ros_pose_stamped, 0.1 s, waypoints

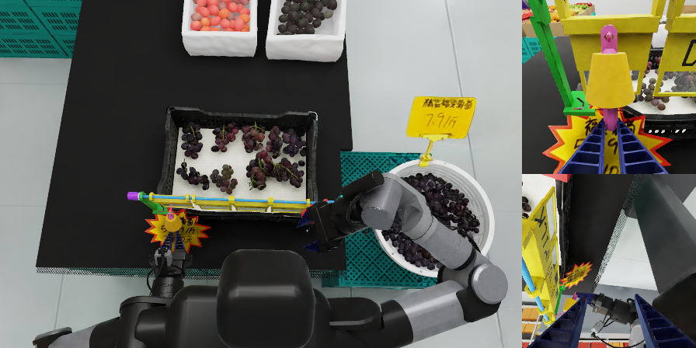R 227 -136 346, -14 47 -87, -96 -28 1, 56. L 259 241 194, 97 2 -24, 2 -100 -1, 15. Camera 79 -8 1394, 29 -1 -96, 1 -100 2
right_pose: {position: {x: 0.2267, y: -0.1362, z: 0.3457}, orientation: {x: -0.774, y: 0.580, z: 0.205, w: 0.150}}
right_gripper: {position: 0.0558}
left_pose: {position: {x: 0.2590, y: 0.2413, z: 0.1936}, orientation: {x: -0.787, y: -0.004, z: -0.617, w: 0.008}}
left_gripper: {position: 0.0154}

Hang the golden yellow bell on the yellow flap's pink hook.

right_pose: {position: {x: 0.2267, y: -0.1365, z: 0.3457}, orientation: {x: -0.775, y: 0.579, z: 0.204, w: 0.149}}
right_gripper: {position: 0.0566}
left_pose: {position: {x: 0.2763, y: 0.2413, z: 0.1841}, orientation: {x: -0.736, y: -0.006, z: -0.677, w: 0.008}}
left_gripper: {position: 0.0000}
